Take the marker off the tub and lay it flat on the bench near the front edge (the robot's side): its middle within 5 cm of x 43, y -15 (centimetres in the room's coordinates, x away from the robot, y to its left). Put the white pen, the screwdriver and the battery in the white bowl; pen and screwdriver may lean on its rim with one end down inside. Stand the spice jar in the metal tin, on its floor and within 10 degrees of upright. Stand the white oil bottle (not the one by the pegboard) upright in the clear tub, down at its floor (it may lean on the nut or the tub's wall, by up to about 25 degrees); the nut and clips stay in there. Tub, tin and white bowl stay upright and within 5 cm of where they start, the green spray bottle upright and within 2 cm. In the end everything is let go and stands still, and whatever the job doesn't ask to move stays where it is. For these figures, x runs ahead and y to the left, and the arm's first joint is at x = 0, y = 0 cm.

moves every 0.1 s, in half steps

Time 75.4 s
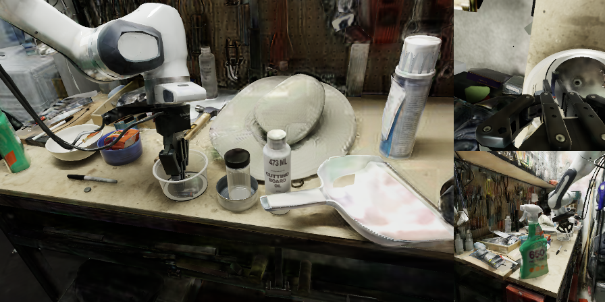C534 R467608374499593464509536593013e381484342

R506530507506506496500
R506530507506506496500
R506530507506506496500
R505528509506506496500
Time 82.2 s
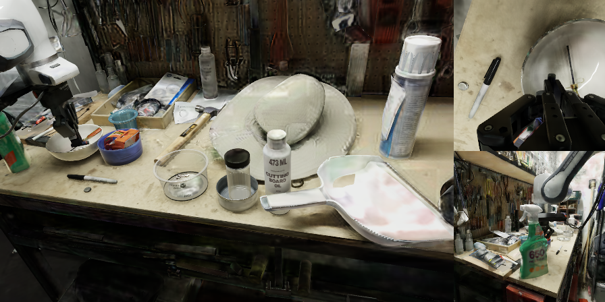C534 R397603418505600501474500597010e360470327

R495514507
R494510509
R494500509
R494498509
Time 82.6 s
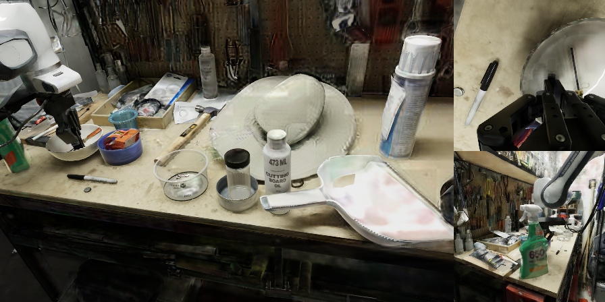C534 R397607418505600501474500597010e360471330

R494498509
R494500509
R494498509
R495494507
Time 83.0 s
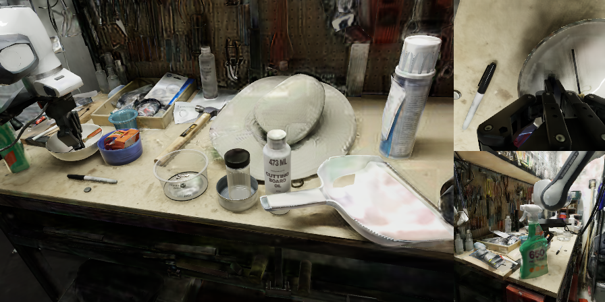C534 R397609418505600501475500597010e360471331

R495490507
R496490505
R496490505
R496490505
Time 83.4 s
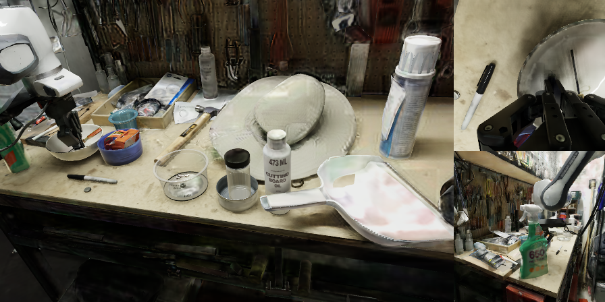C534 R396609418505600501474500597010e360471331

R496490505
R499490504
R501490503
R504490501
